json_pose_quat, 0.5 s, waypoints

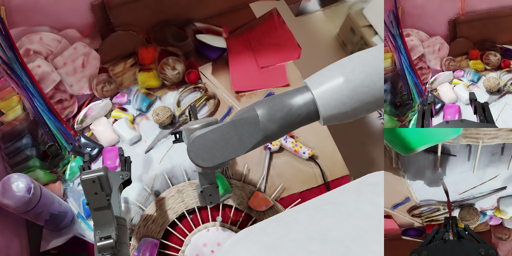R 416 -23 57, 47 -4 -88, 8 100 0, 3. L 391 162 141, 95 -15 -26, -16 -99 -3, 57. Camera 116 85 832, 36 -14 -92, -36 -93 0
{"right": {"position": [0.416, -0.023, 0.057], "rotation": [0.242, 0.039, 0.970, -0.009], "gripper": 0.003}, "left": {"position": [0.391, 0.162, 0.141], "rotation": [0.038, 0.791, -0.071, 0.607], "gripper": 0.057}}

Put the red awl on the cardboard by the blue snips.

{"right": {"position": [0.423, -0.126, 0.056], "rotation": [0.235, 0.213, 0.947, -0.054], "gripper": 0.000}, "left": {"position": [0.404, 0.165, 0.067], "rotation": [0.053, 0.882, -0.104, 0.456], "gripper": 0.058}}
